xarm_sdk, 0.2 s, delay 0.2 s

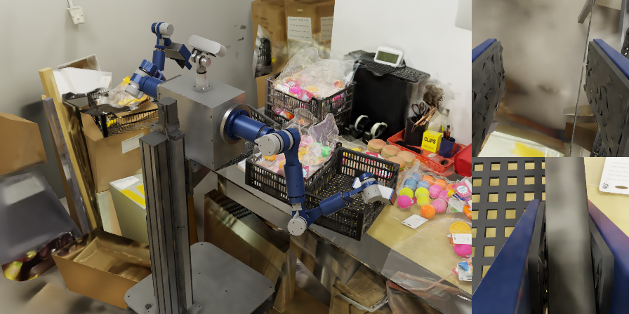R 446 -598 175, 66 8 -75, 14 -99 2, 11. L 548 608 366, 58 -1 -82, 11 -99 9, 37. Base. Camera -1343 -1419 1595, 63 56 -54, 67 -75 0
right.set_servo_cartesian([446.0, -598.4, 174.5, 178.7, -41.6, 9.1])
right.set_gripper_position(107)
left.set_servo_cartesian([548.3, 608.1, 366.3, 173.6, -34.6, 9.9])
left.set_gripper_position(369)
base.move(0.0, 0.0, 0.0)

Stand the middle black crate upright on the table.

right.set_servo_cartesian([444.4, -594.1, 102.4, 179.2, -41.2, 8.9])
right.set_gripper_position(0)
left.set_servo_cartesian([548.4, 608.1, 366.4, 173.5, -34.6, 10.0])
left.set_gripper_position(378)
